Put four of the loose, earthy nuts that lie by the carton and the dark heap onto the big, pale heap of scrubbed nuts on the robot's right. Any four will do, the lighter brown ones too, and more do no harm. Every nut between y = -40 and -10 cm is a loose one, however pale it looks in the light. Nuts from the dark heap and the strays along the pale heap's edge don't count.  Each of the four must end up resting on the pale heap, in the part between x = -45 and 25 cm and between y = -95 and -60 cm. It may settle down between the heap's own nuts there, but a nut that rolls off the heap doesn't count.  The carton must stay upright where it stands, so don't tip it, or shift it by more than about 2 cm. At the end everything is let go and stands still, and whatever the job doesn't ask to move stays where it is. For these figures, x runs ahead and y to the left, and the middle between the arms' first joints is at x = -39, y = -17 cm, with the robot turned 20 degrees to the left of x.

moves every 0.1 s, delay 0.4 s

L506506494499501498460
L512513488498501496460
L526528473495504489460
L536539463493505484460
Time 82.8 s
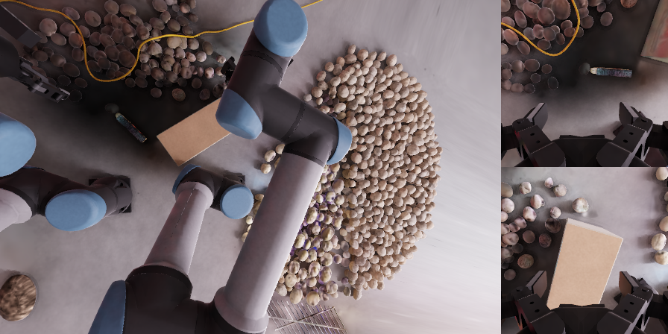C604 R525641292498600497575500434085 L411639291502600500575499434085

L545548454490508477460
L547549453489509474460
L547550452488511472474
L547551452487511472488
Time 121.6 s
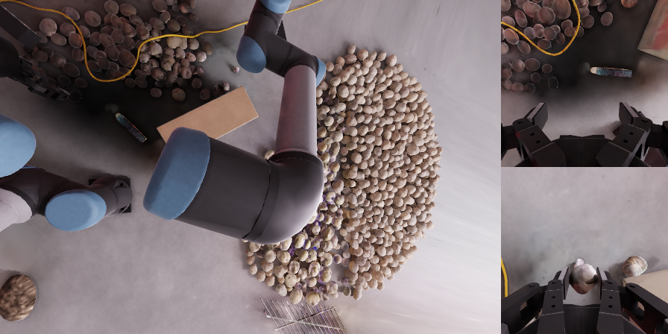C604 R545681338500600500526500403032 L411639291501600500575499434085

R572496466
R572497467500501500490
R573496467
R573496467
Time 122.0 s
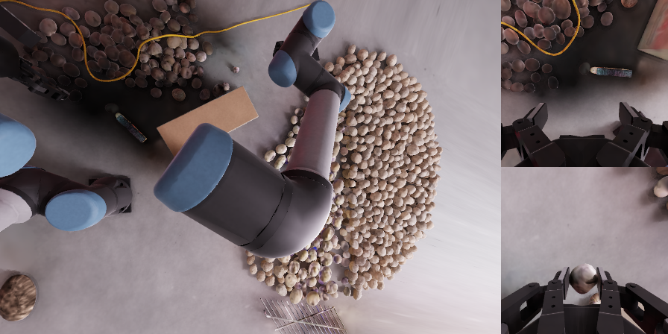C604 R572680326500600500525500403032 L411639291501600500575499434085

R574497467
R573497468500501500490
R573497468
R573498467
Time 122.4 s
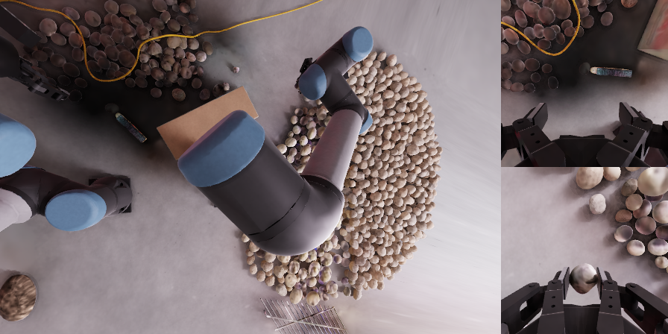C604 R598678315500600500524500403032 L411639291501600500575499434085

R573499467
R573503467
R572507467
R567518470
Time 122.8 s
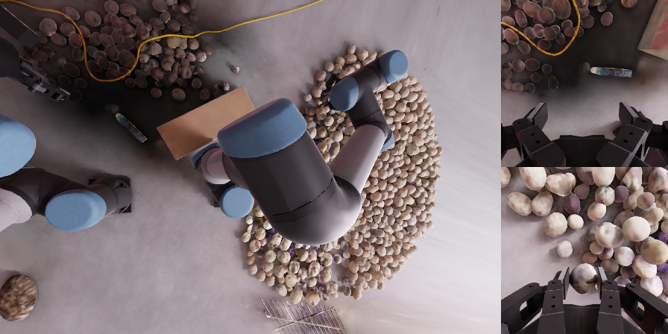C604 R624677304500600500523500403032 L411639291501600500575499434085

R560526473
R540534482
R524537488
R508531495
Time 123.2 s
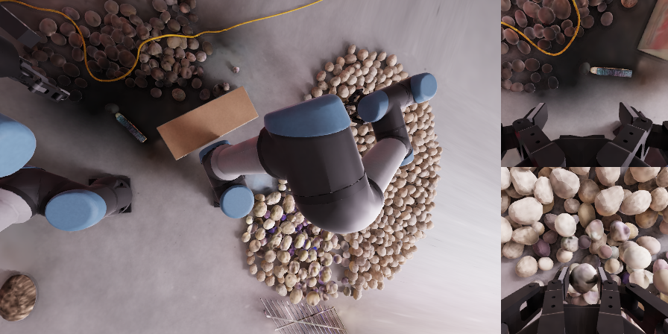C604 R650680292500600500523500403032 L411639291501600500575499434085

R504524497
R500512499
R500507499
R500502499
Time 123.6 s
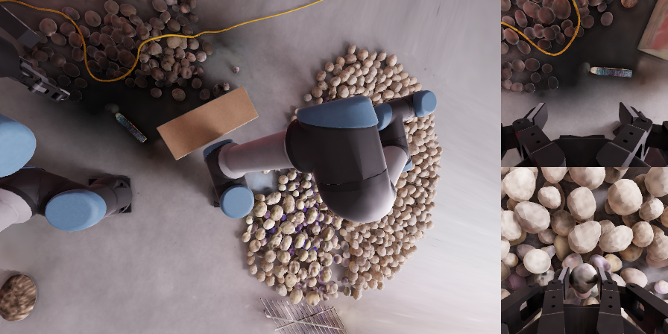C604 R661692288500600500523500403032 L411639291501600500575499434085

R500502499
hold
hold
hold
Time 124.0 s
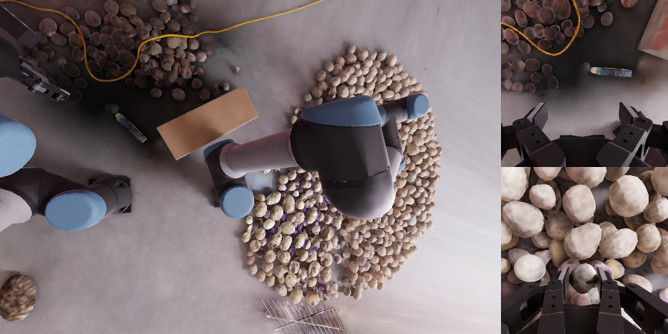C604 R661695288500600500523500403032 L411639291501600500575499434085

hold
R500500499500501500514
R500499499500501500514
R500498500500501500514
R500497500500500500510
R500489500
R500481500
R496457498500500500539
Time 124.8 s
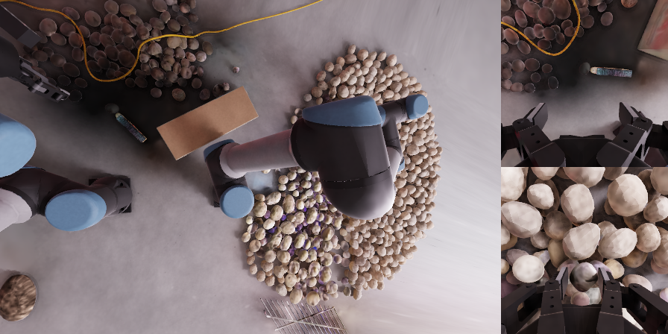C604 R661695287500600500522500403041 L411639291501600500575499434085

R491440495500500499539
R476430487500500499538
R465434480500500499525
R454442474500500500513
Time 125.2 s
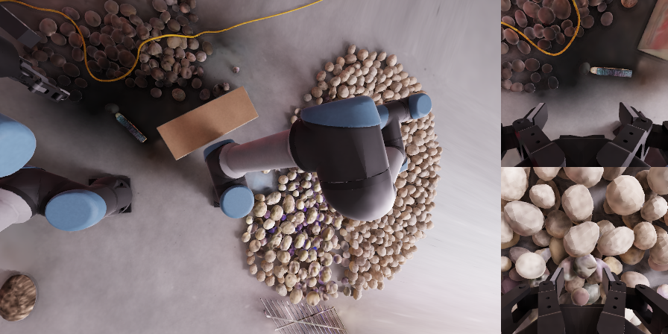C604 R661690287499600500522500403047 L411639291501600500575499434085

R451448472
R455460475
R462466479
R474477486
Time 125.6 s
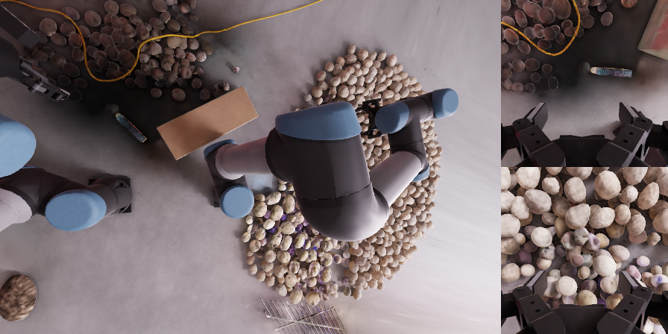C604 R650667281499600500522500403085 L411639291501600500575499434085

R481483489
R491492495
R496496497
hold
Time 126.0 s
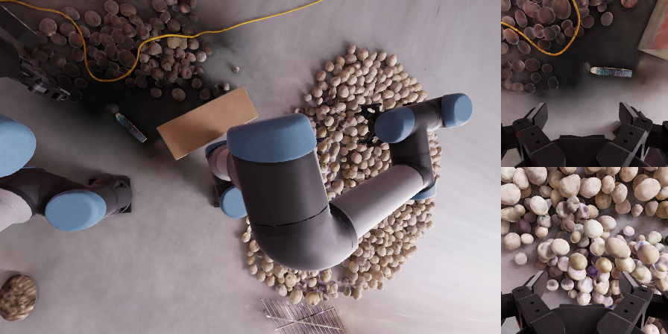C604 R636655273499600500522500403085 L411639291501600500575499434085

hold
hold
hold
hold
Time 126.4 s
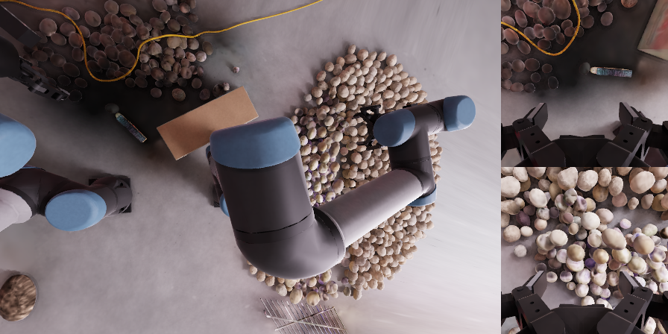C604 R634653272499600500522500403085 L411639291501600500575499434085

hold
hold
hold
hold
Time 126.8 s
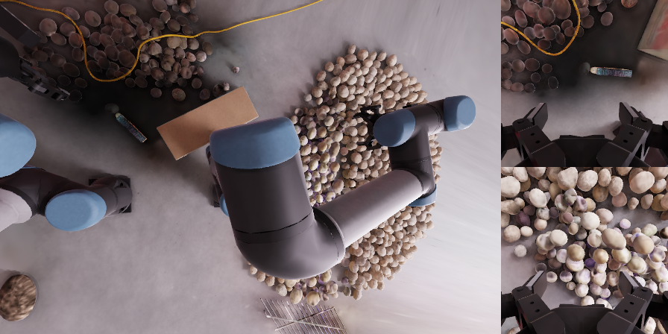C604 R634653272499600500522500403085 L411639291501600500575499434085

hold
hold
hold
hold
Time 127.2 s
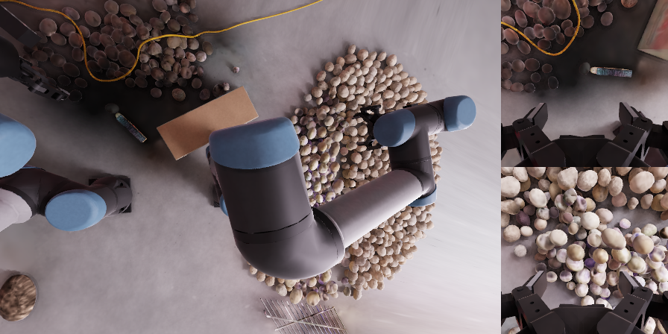C604 R633653272499600500522500403085 L411639291501600500575499434085

hold
hold
hold
hold
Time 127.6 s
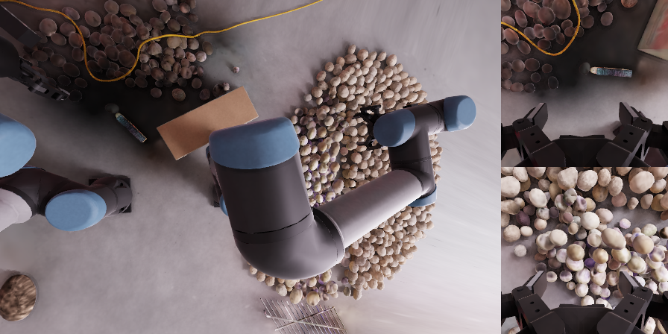C604 R633653272499600500522500403085 L411639291501600500575499434085

done
